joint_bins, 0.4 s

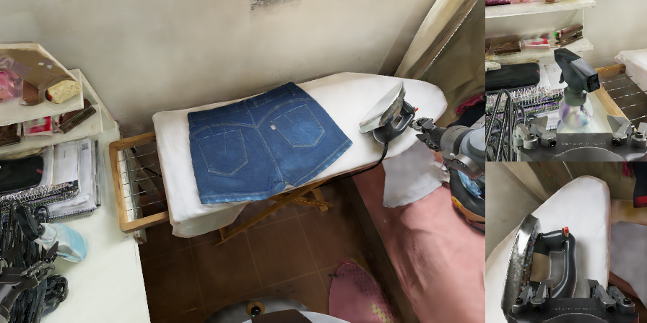R joints -148 -2 97 99 148 -3 33, 520 -526 81, 62 -10 -77, -68 -56 -47, 42. L joints 134 -42 -84 -114 -59 12 20, 358 493 111, 84 -14 -53, -17 -99 -1, 83. Camera 124 44 891, 42 -7 -90, -17 -99 0

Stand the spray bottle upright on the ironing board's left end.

128 128 128 128 128 128 128 103 124 133 134 131 127 127 124 203
